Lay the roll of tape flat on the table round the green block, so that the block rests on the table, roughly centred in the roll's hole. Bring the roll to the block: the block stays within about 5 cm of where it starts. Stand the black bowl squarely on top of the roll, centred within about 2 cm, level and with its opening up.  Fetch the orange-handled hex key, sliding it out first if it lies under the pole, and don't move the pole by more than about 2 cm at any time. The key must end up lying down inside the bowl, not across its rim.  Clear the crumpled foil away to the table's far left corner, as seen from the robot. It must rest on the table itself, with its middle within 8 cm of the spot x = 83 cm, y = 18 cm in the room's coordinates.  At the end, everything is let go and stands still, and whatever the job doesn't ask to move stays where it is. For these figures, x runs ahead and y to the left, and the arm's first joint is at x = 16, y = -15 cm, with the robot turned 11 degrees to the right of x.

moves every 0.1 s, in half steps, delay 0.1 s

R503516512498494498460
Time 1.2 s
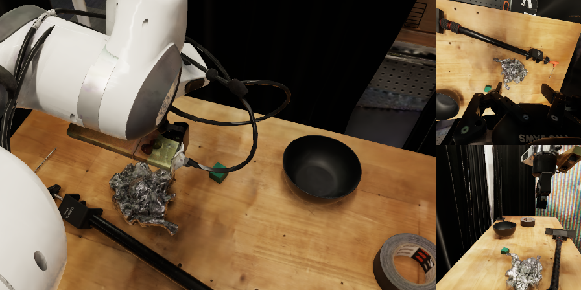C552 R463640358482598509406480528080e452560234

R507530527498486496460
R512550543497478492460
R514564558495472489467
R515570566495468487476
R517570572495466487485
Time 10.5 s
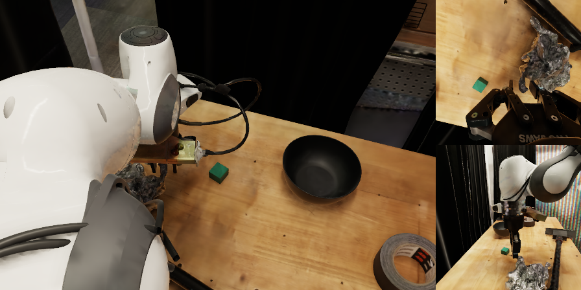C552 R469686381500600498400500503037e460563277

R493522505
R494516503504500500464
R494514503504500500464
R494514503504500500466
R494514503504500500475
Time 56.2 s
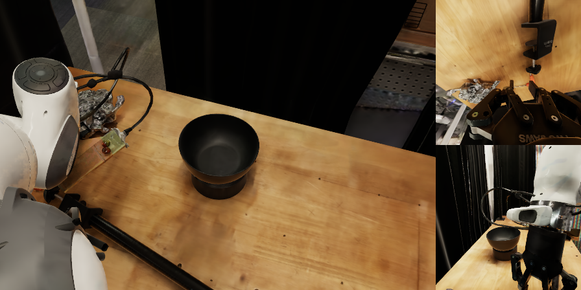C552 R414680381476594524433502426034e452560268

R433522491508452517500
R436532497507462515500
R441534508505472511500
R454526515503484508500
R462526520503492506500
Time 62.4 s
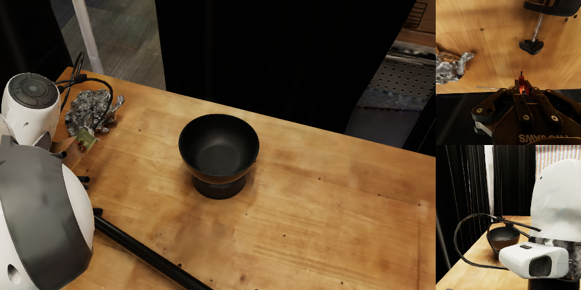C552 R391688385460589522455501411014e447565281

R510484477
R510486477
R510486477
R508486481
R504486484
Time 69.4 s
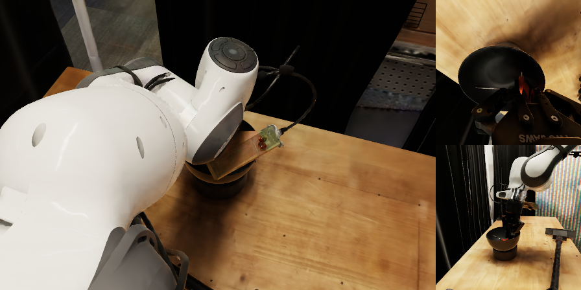C552 R489677384487597521416500446014e463561270

R490504495
R490504495
R490502495
R493500493
R494498495
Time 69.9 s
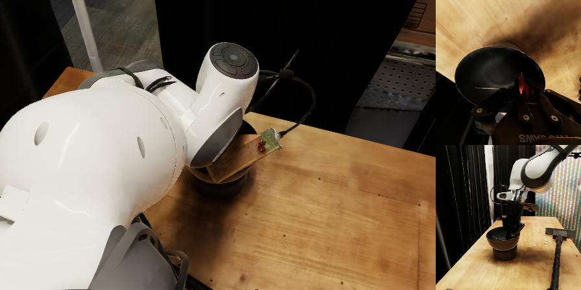C552 R488679384486596522416500446014e463561270

R496496496
R498494496
R500494496
R500496498
hold
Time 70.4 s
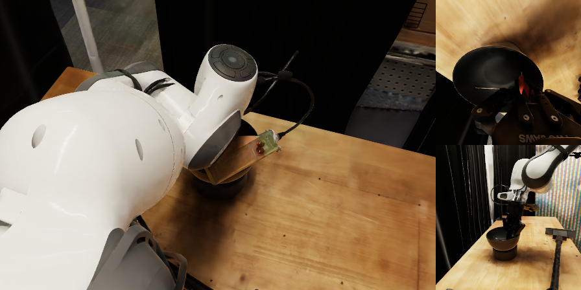C552 R487678384485596523416500446014e463561270

hold
hold
hold
R502500500500500500514
R502500500500500500511
R502500500500500500511
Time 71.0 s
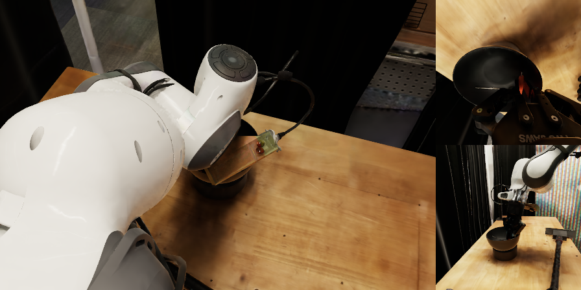C552 R487678383485596523416500446017e463561269

hold
hold
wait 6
R502486496
R505470492
R507444491
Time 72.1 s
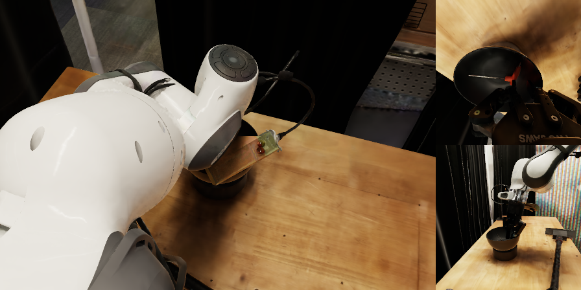C552 R488678383485596523416500446025e463561268

R508422485
R506412484498498500535
R505408488496500500535
R505424490494502499533
R505440494494502499525
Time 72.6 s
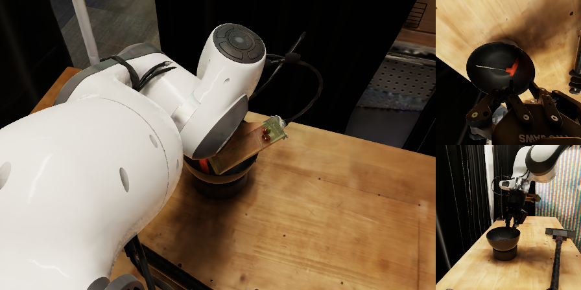C552 R488665382484595526417501445040e462559261

R507466495494502499517
R506484497492504497508
R508496497492504497500
R506498497492504497500
R506498499492504497500
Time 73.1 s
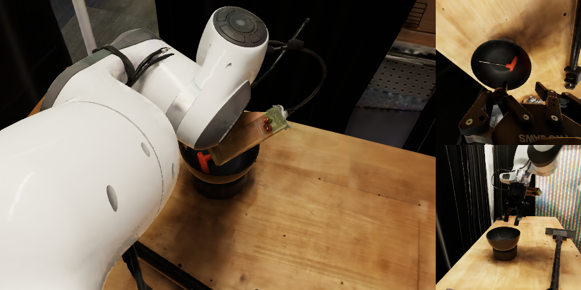C552 R488659382484595526417501444060e462559258

R506498499492502499500
R504498500
R504498502
R506502505
R506504505
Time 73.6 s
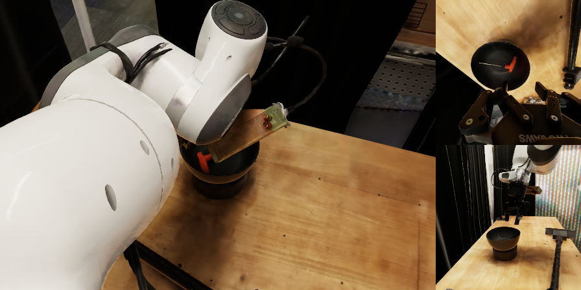C552 R488658381485596523416500445060e462559258

R504506504
R502504502
hold
hold
hold
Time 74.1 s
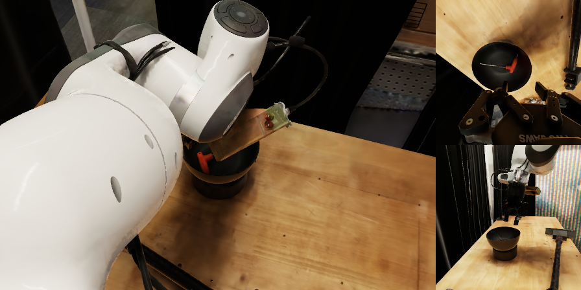C552 R489659382485596522416499446060e462559260

hold
hold
hold
hold
hold
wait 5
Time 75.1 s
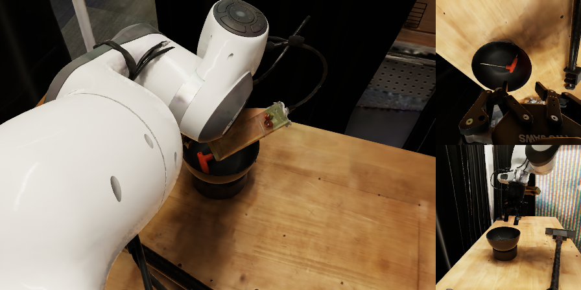C552 R489659382485596522416499445060e462559260

hold
hold
hold
hold
hold
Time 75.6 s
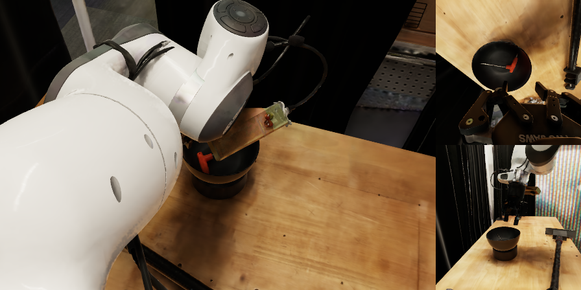C552 R489659382485596522416499445060e462559260

done
